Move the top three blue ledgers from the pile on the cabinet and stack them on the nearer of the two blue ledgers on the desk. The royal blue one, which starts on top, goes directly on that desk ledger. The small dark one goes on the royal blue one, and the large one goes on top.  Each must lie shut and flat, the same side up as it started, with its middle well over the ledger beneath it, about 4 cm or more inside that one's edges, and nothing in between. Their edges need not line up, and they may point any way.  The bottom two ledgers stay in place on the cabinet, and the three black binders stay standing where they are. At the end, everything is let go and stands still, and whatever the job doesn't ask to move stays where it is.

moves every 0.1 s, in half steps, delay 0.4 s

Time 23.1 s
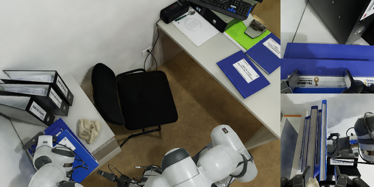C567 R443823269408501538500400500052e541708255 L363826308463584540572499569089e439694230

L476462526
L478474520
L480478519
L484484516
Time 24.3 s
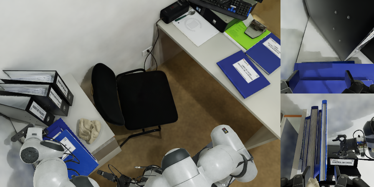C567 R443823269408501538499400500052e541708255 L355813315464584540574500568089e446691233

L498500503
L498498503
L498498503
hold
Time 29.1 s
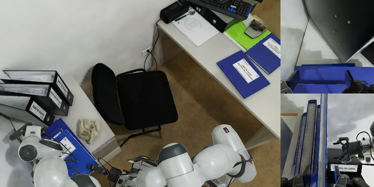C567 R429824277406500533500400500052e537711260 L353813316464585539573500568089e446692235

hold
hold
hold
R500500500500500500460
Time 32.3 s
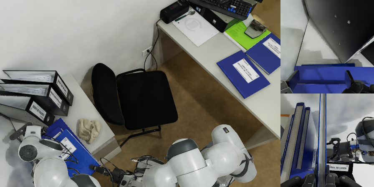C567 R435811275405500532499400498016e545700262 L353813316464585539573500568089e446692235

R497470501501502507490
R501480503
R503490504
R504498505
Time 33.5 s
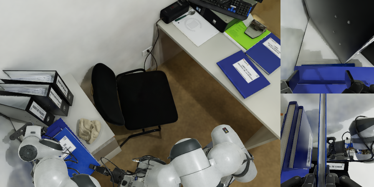C567 R435806275406497533502400498016e547698262 L353813316464585539573500568089e446692235

R563500535500516500490
R566496537500516500490
R568492542497518501490
R576492549497520501490
R561492538497516501490
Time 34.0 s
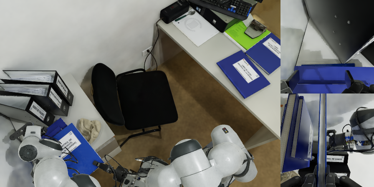C567 R442807281409497541502400496016e548697261 L353813316464585539573500568089e446692235

R562494541497516501490
R563494544497516501490
R569494552497520501490
R557494541497516501490
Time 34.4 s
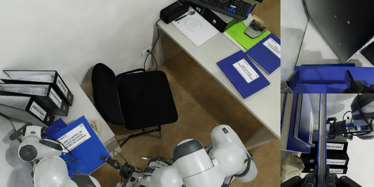C567 R451807288413497550501400496016e549696261 L353813316464585539573500568089e446692235

R558494544497516501490
R559492546496516503490
R565492557496520503490
R553494545496516503490
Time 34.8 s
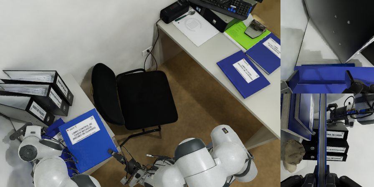C567 R460807296419497558501400495016e550694262 L353813316464585539573500568089e446692235

R553494552497516501490
R555494558497518501490
R562494569497522501490
R550492558496518503490
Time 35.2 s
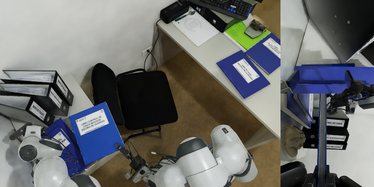C567 R469807304424496565501400495016e551693262 L353813316464585539573500568089e446692235

R552492559496518503490
R553492561496518503490
R562492569497522501490
R550492558497518501490
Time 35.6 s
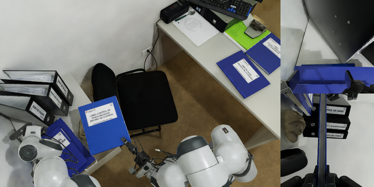C567 R478807312431496572500400495016e552692263 L353813316464585539573500568089e446692235

R552492559497518501490
R556492561496518503490
R563494567496522503490
R553494557496518503490
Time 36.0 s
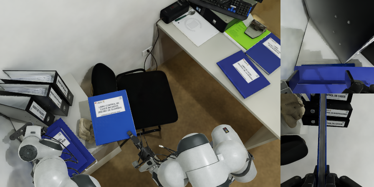C567 R486807321438496579500400495016e552692265 L353813316464585539573500568089e446692235

R556494556496520503490
R559494558496520503490
R568494563496522503490
R555494553497518501490
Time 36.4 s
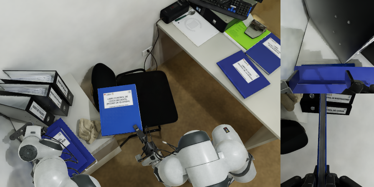C567 R494807330446496584499400495016e552691267 L353813316464585539573500568089e446692235

R559496554497520501490
R564498554496522503490
R573500559496524503490
R561502547496520503490
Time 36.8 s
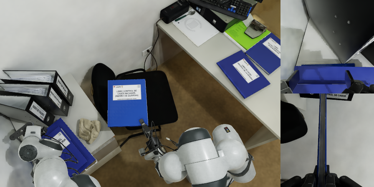C567 R503807338455496589499400495016e552691270 L353813316464585539573500568089e446692235

R565506548495520502490
R570510548495522502490
R578514553495524502490
R564512545495520502490
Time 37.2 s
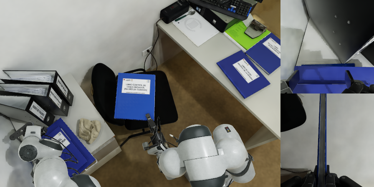C567 R513806346464495593499400495016e551691272 L353813316464585539573500568089e446692235

R568516542496520503490
R572520543496522503490
R583524544496524503490
R568524538497520501490
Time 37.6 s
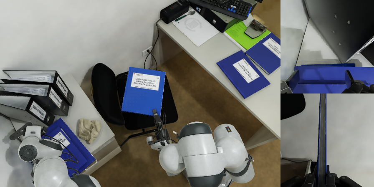C567 R524807353474496597498400495016e551691275 L353813316464585539573500568089e446692235

R575526537497522501490
R580528537498522499490
R591530539500524500490
R575528535500520500490
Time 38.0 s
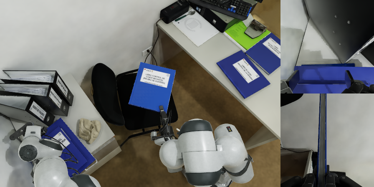C567 R533807358483496598499400496016e550691277 L353813316464585539573500568089e446692235

R578528532500520500490
R583530532500522500490
R593530534500524500490
R578528528500520500490
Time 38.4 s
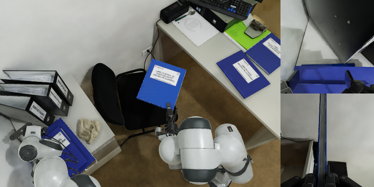C567 R544809363493497600499400497016e549692279 L353813316464585539573500568089e446692235

R584528526500522500490
R588528526500522500490
R599528528500524500490
R585526524500520500490
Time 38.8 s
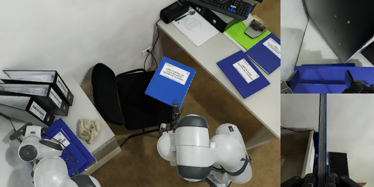C567 R555811367503497600498400497016e546694282 L353813316464585539573500568089e446692235

R590526523500522500490
R595526523500524500490
R604526523500526500490
R590524520500522500490
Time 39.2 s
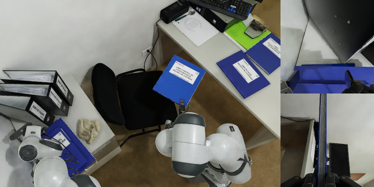C567 R566813370512497599498400497016e543697285 L353813316464585539573500568089e446692235

R594524520500522500490
R597524519500522500490
R606526523500524500490
R590524520500520500490
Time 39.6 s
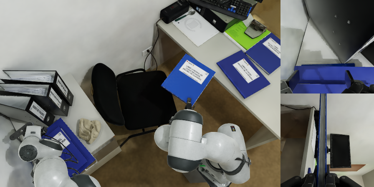C567 R577815373522497597498400497016e541700288 L353813316464585539573500568089e446692235

R593524522501520498490
R596524526499522497490
R603526530498524499490
R585526529498518499490
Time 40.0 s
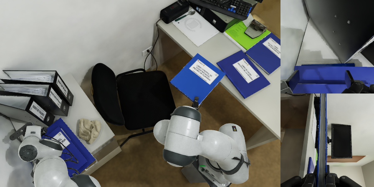C567 R589816375532497595498400498016e539703293 L353813316464585539573500568089e446692235

R585526533498518499490
R590524536498518499490
R599524539498522499490
R584522535500518500490
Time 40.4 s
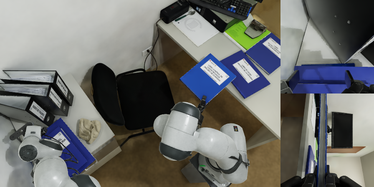C567 R602817377542497591498400498016e538705298 L353813316464585539573500568089e446692235

R587520537500520500490
R590520541498520499490
R598520545498520499490
R585518540498516499490
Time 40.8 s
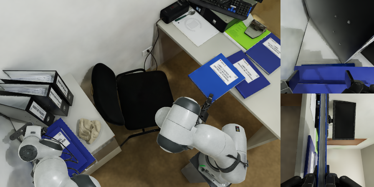C567 R613818380551497586497400498016e538708305 L353813316464585539573500568089e446692235

R589522542499518497490
R590530548499518497490
R591534551497518496490
R584546551497516498490
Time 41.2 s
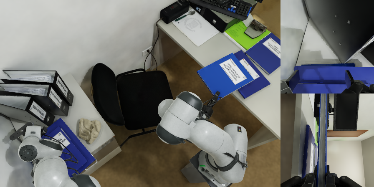C567 R624818384560497580498400498016e539710312 L353813316464585539573500568089e446692235

R575554546495512497490
R561556538496508495490e495582559
R550552534496506495490
R538550526496502495490
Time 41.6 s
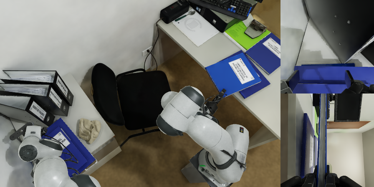C567 R635820388567497574499400497016e541713320 L353813316464585539573500568089e446692235

R530548519
R524544514497500498490
R523542508
R522542505
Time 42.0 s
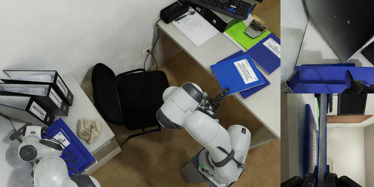C567 R642825393572498570499400498016e542720327 L353813316464585539573500568089e446692235

R525542505497500501490
R526542503
R526536503
R524532502
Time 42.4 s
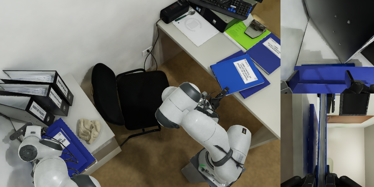C567 R642829395571498570499400498016e541724329 L353813316464585539573500568089e446692235

R522526501
R523524499
R522522498
R522522498
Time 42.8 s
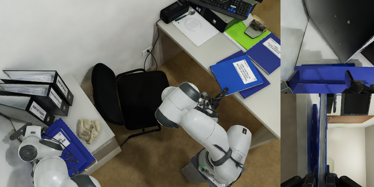C567 R643831395571498570499400498016e541726330 L353813316464585539573500568089e446692235

R521520500
R515516502
R507510504
R499506502
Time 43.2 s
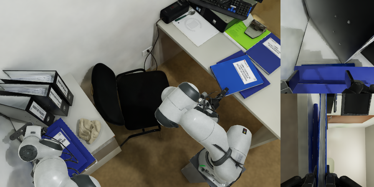C567 R643832395572498570499400498016e541728331 L353813316464585539573500568089e446692235

R495504502
R493502501
R493502501
R493502501
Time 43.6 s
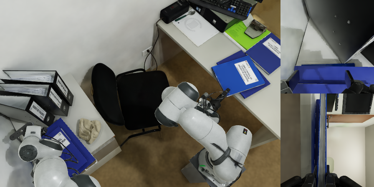C567 R646834395572498569498400499016e541731333 L353813316464585539573500568089e446692235

R493502501498500503525
R494500499498502503525
R496500500498502503525
R497500498498502503518
R498500495497502501506
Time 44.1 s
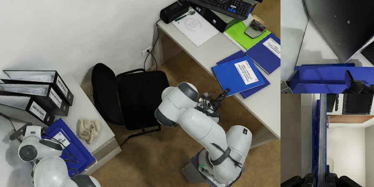C567 R646834395571498570498400499016e541731333 L353813316464585539573500568089e446692235

R501500494
R504500493
R504500493
R504502493
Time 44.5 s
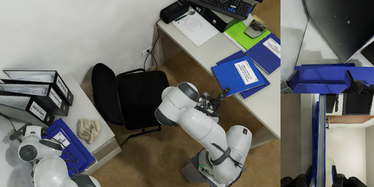C567 R645834396571498570499400499041e541731333 L353813316464585539573500568089e446692235

R503502495
R502500497
hold
hold
hold
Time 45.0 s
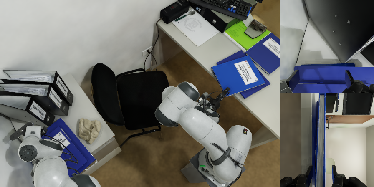C567 R645834396571499570499400499041e541730333 L353813316464585539573500568089e446692235

hold
hold
hold
R479502479 L503528504500498500500
